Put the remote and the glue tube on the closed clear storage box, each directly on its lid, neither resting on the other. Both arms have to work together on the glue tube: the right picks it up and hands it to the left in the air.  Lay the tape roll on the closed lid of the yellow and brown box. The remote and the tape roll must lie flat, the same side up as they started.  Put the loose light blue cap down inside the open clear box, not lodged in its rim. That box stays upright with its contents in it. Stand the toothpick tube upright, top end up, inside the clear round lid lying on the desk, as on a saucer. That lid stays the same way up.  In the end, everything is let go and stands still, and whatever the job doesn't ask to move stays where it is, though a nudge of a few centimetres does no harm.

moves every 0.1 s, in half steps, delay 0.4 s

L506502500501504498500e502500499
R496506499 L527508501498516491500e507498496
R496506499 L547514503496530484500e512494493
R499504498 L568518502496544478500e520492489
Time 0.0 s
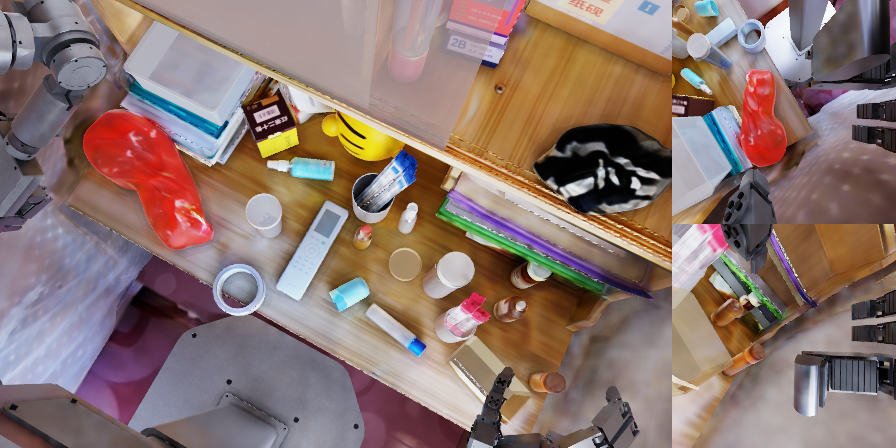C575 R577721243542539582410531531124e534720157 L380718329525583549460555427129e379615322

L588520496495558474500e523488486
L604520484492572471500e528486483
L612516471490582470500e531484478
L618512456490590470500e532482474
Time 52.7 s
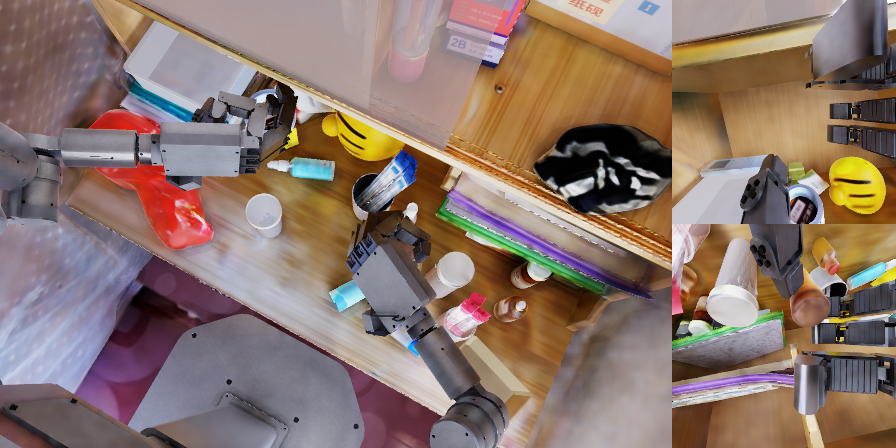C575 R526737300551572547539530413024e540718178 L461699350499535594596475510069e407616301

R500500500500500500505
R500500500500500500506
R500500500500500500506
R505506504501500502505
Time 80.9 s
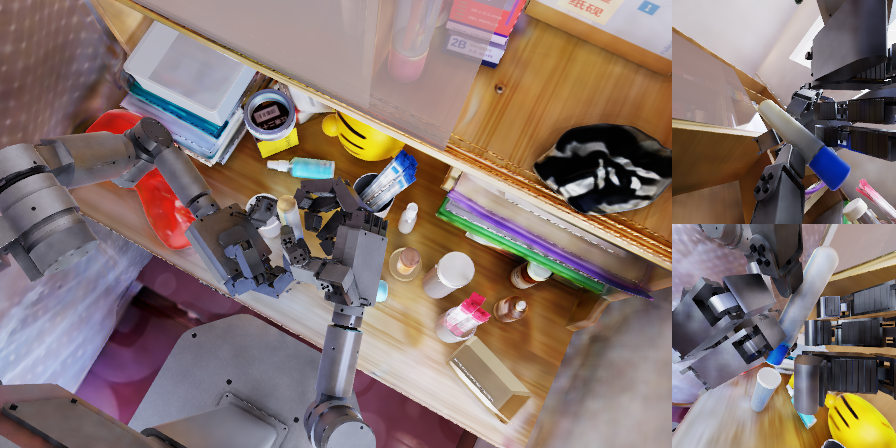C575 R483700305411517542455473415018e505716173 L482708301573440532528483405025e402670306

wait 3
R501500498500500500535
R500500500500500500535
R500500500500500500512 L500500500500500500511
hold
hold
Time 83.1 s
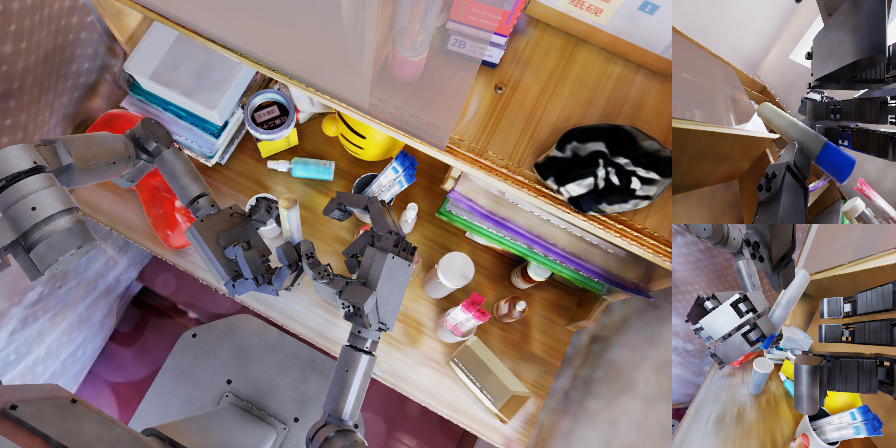C575 R501699296422520560437470428043e494711163 L482709301574441532527483405017e402670306

R505504497
hold
hold
hold
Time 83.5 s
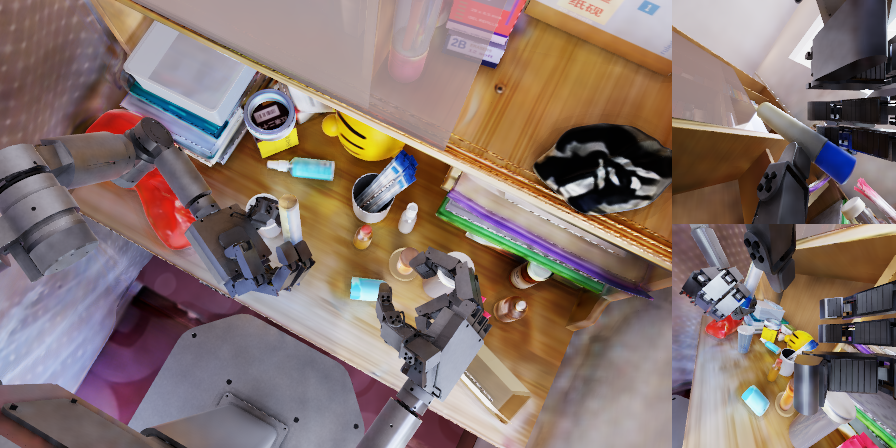C575 R522704283439529573422465448043e484704153 L482709301574441532527483405017e402670306

hold
L502498509498498501500e499500502
L512498532492488506500e501492504
L521496560486476515500e504478507
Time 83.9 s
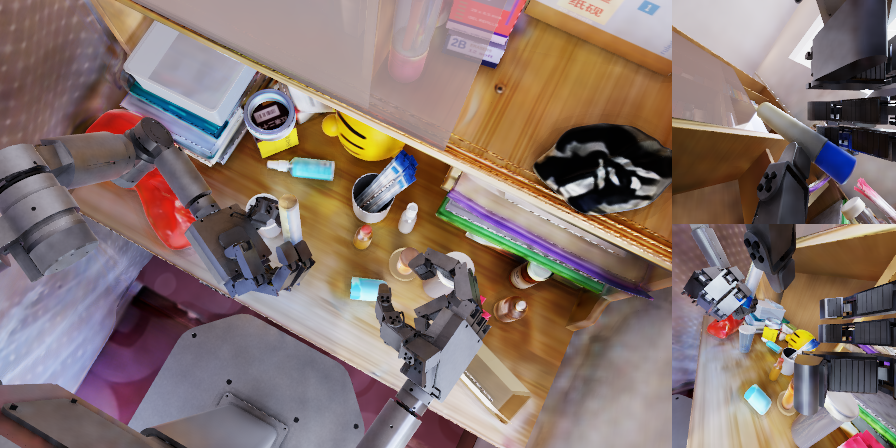C575 R522704283438529573422464448043e483704153 L482709301574441532527483405017e402670306

L525494590478468521500e506466510
L523496617470458525500e505464512
L512502634463450527500e507454512
L498506649455446529500e505448512
L476510653449440527500e506444510
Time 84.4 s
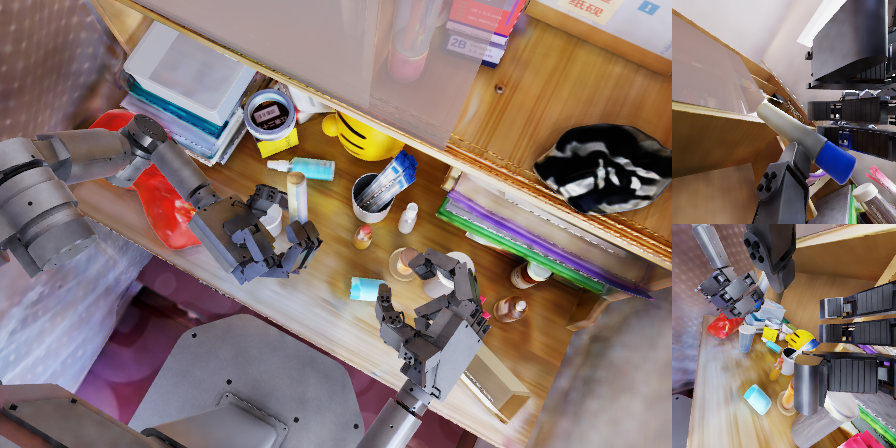C575 R522704283438529573422465448043e483704153 L485708311573451547541477412016e402666307

L451516650445436524500e506436508
L428522640442434523500e503436505
L408524622441434519500e503434503
L392522603440434512500e500436500
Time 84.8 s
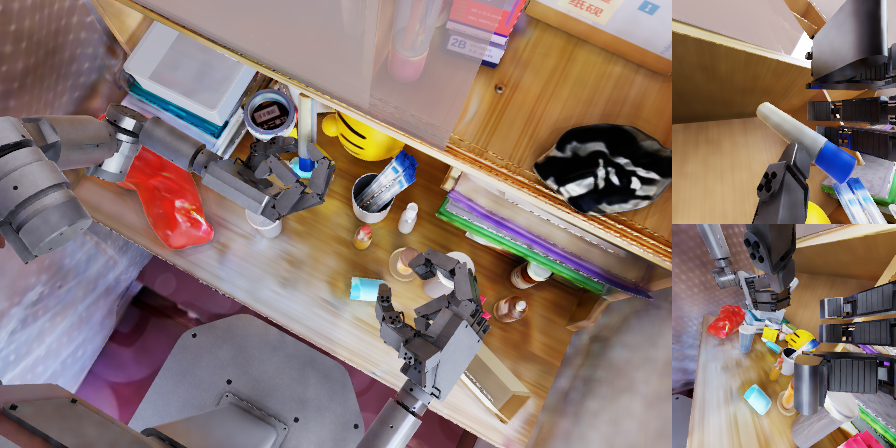C575 R522704283438529573422465448043e483704153 L486710341554487583576466445017e403656310

L383522575442438507500e499440498
L381518554447440504500e497442495
L389516533454444502500e498448493
L400512517461452499500e498456493
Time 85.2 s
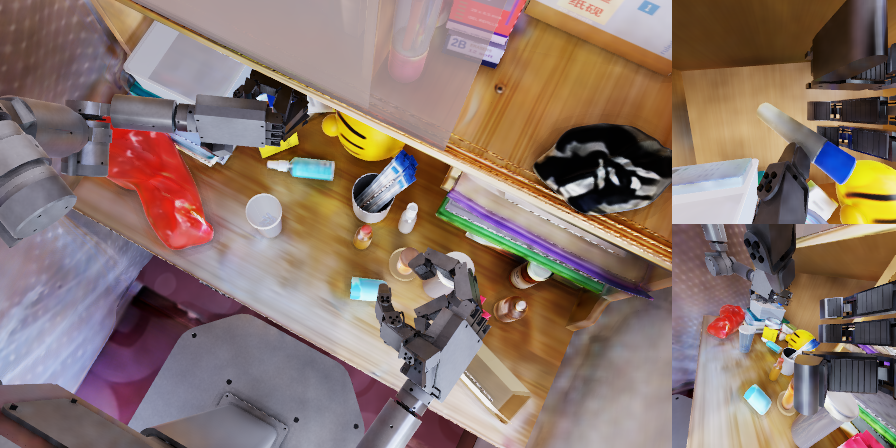C575 R522704283438529573422465448043e483704153 L468715370506536593595469506017e404643311

L417508506468462497500e498464493
L439502504478470498500e497474495
L466500501490482499500e499484496
L489498501496494499500e500496500
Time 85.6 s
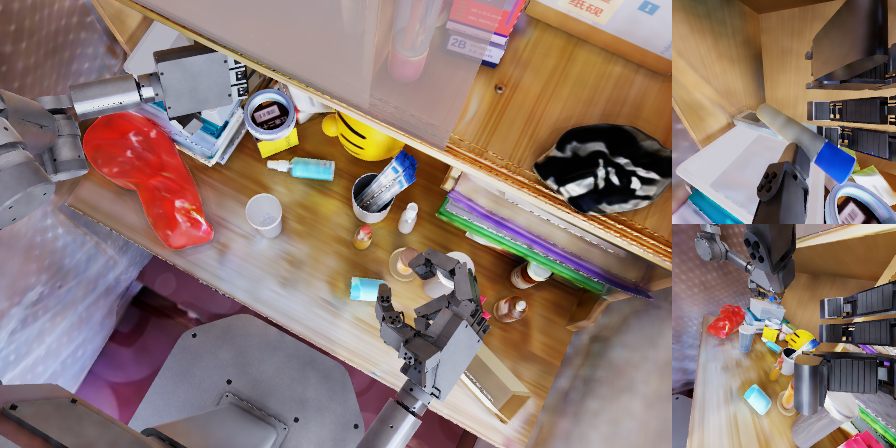C575 R522704283438529573422465448043e483704153 L443720380468569566581484556017e403631310

L498500499
hold
hold
hold
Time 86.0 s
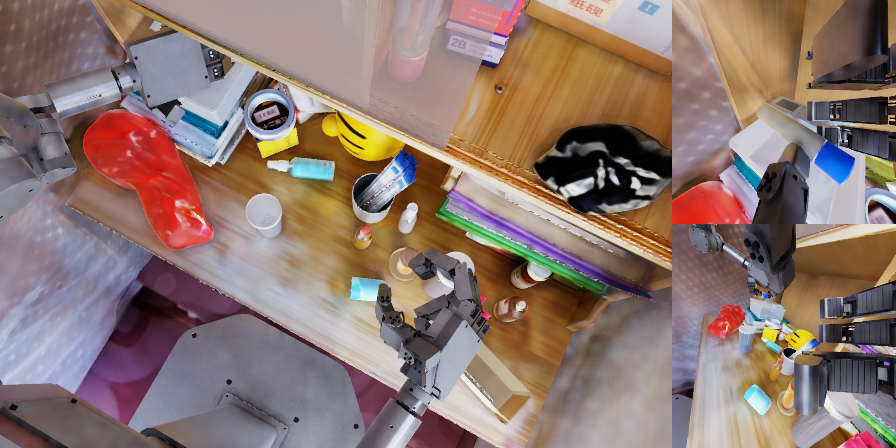C575 R522704283438529573422465448043e483704153 L432721380459578548569492572017e403626309

L500506500502502499500
L501512498
L499514498503502497500
L498512499
L501512498
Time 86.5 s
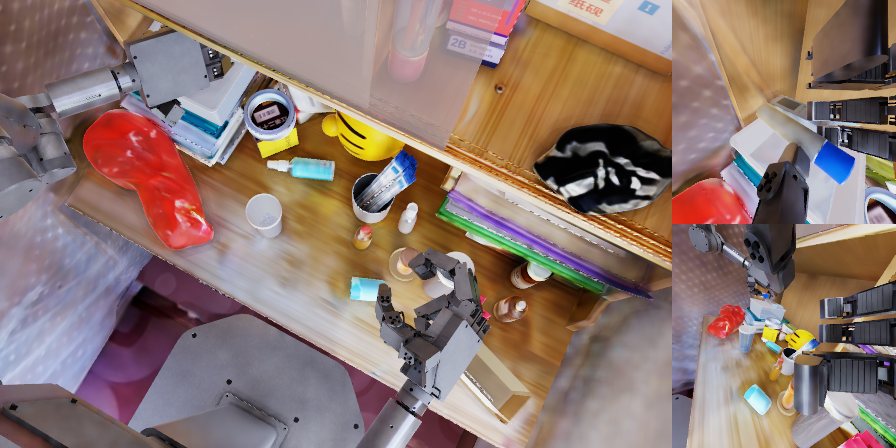C575 R522704283438529573422465448043e483704153 L432721380460578548569491572017e403627309

L501510498
L500508500502502499500
L500508500
L498508499
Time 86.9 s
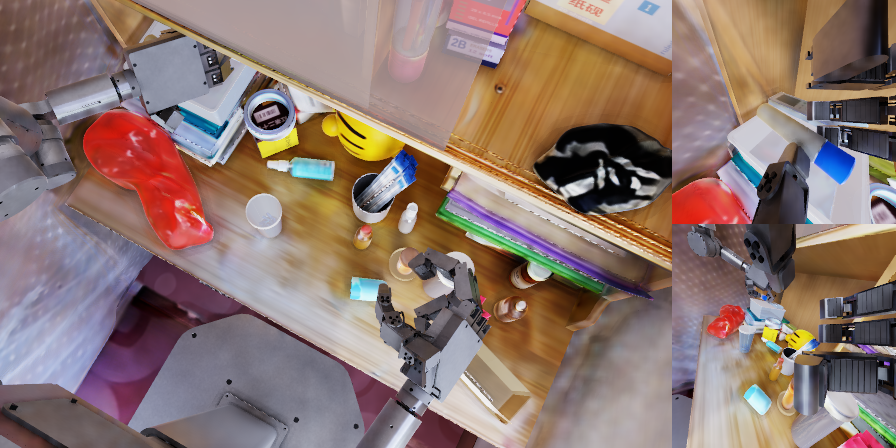C575 R522704283438529573422465448043e483704153 L432724379461578549570490571017e403629310

L500506500
L500504500
L500504500
L500504500
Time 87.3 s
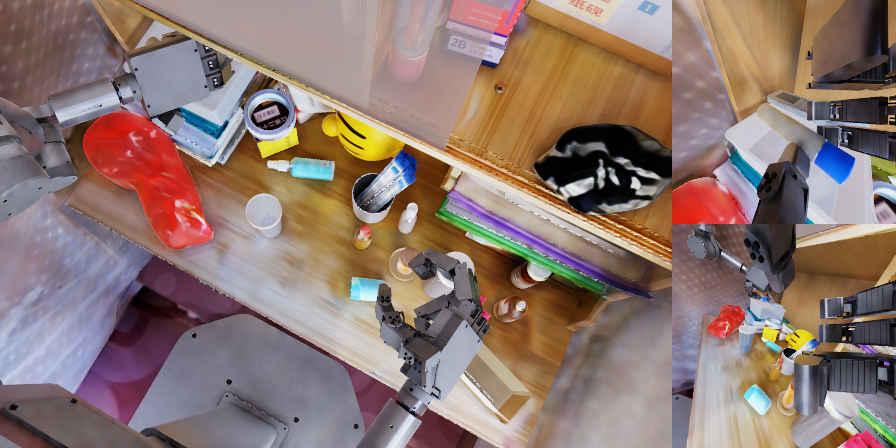C575 R522704283438529573422465448043e483704153 L432726379462577550570489570017e402632311

L500504500
L500506500
L500506500
L500504500501500498500
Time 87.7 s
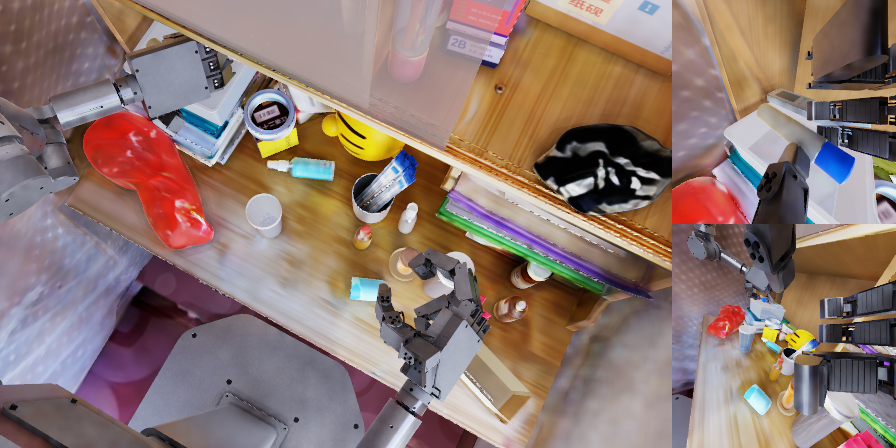C575 R522704283438529573422465448043e483704153 L432727379462577550570489570017e402632311

L498504499
L498504499
L500504500
L502504501
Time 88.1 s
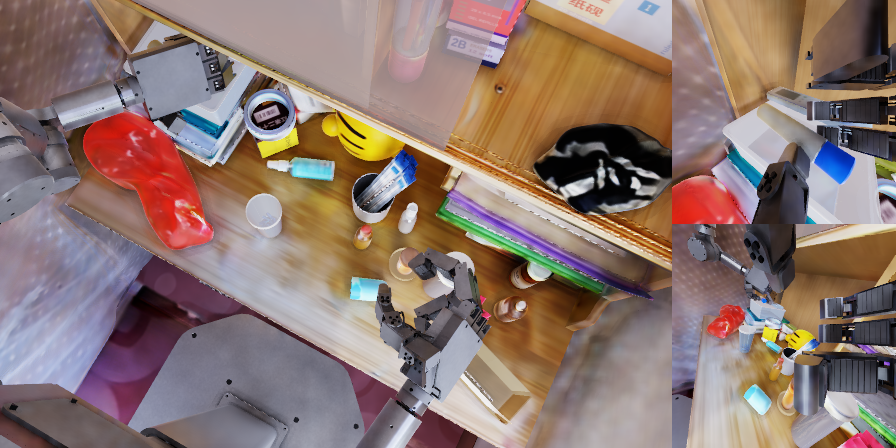C575 R522704283438529573422465448043e483704153 L432728379462578551570488570017e402633312

L500504500
hold
hold
hold
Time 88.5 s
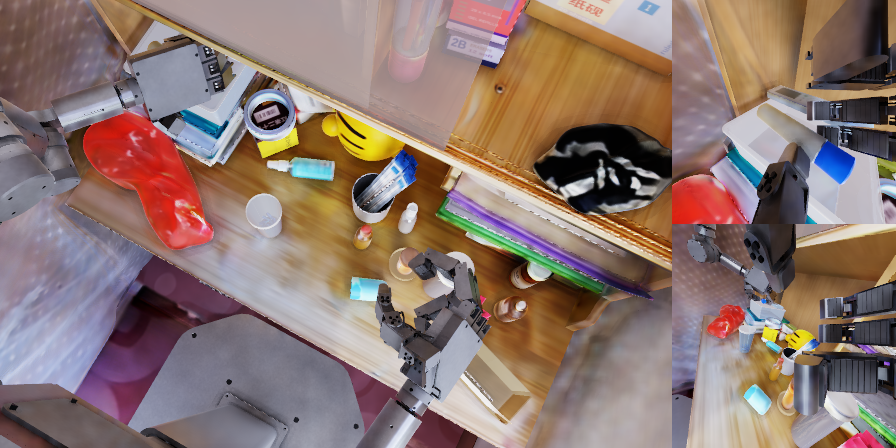C575 R522704283438529573422465448043e483704153 L432729379463578551570488570017e402634312

hold
L500500500500500500532
L500500500500500500532
L500500500500500500510
hold
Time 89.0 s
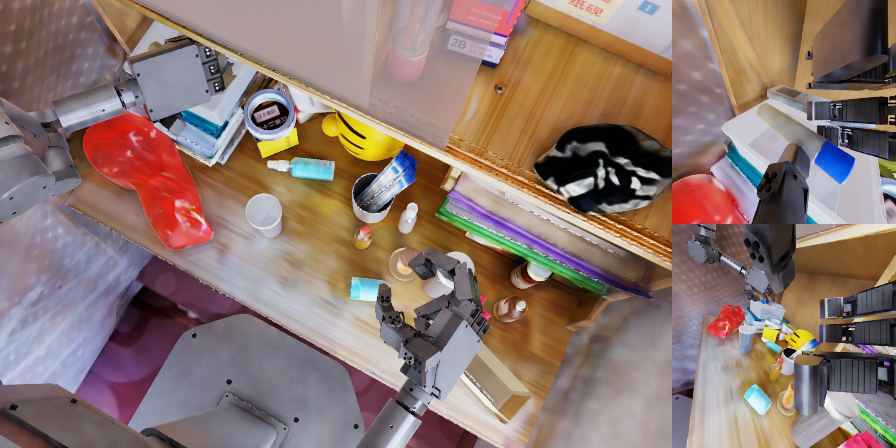C575 R522704283438529573422465448043e483704153 L432729379463578551570488570017e402635312

hold
hold
hold
hold
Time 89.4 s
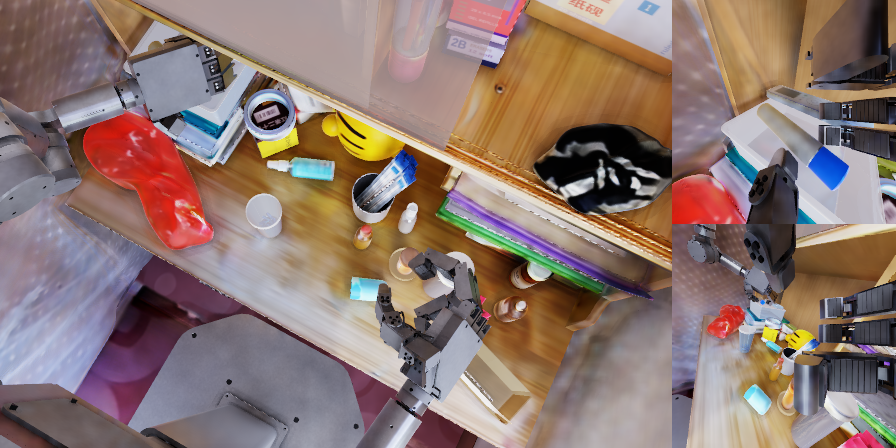C575 R522704283438529573422465448043e483704153 L432729379463578551570488570040e402633312

hold
hold
L500472500509510511500e504476493
L494410500528532535500e509422469
L480366497540544551500e510388449
L476390495534534543500e505412452
L490452499514514516500e502462478
L499490502
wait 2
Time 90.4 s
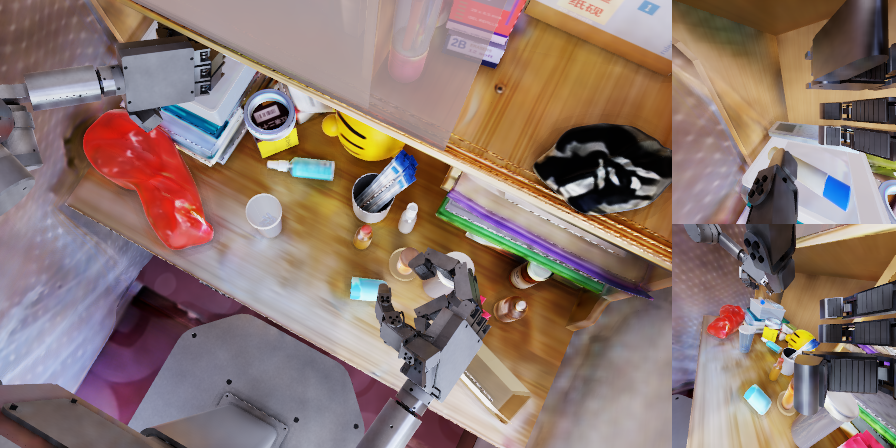C575 R522704283438529573422465448043e483704153 L429710379459554574586495551041e403620306

hold
R495508503498498493500e504502499
R483528510489494474500e505504504
R470556517475488449500e506506508
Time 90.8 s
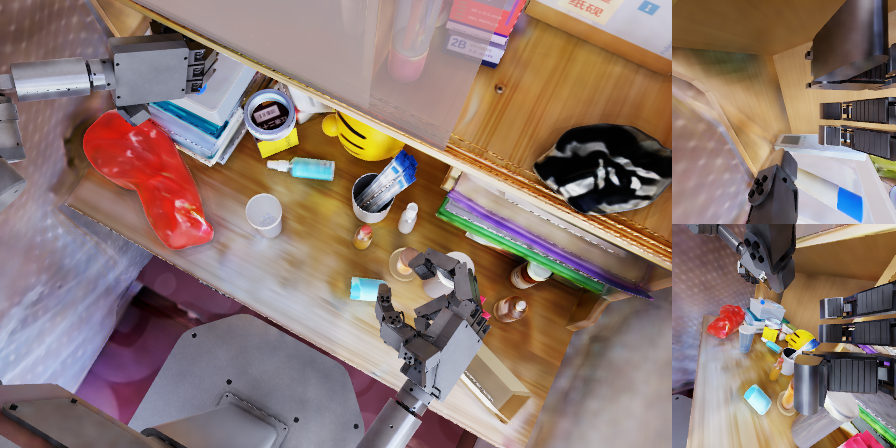C575 R522704283438529573422465448043e484704153 L428706379460549577588498547041e403616304

R463582521466484430500e509508513
R461598520461478416500e510508517
R468610516456474405500e509508521
R476614512457470401500e511510522
R482610505457468401500e512510522
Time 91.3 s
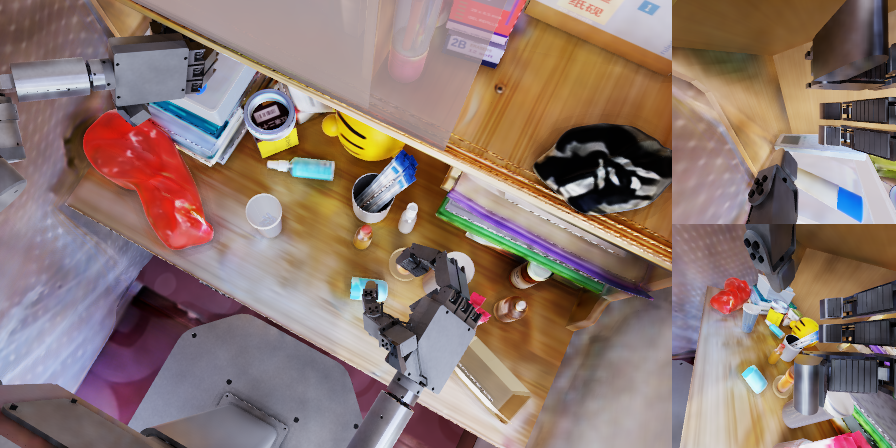C575 R517712286445554564418480447043e485705155 L428706379460549577588498547041e403616304

R492600500461468402500e511508522
R490584499469468419500e512508518
R497568497474470428500e508506517
R499550498480476447500e507504512
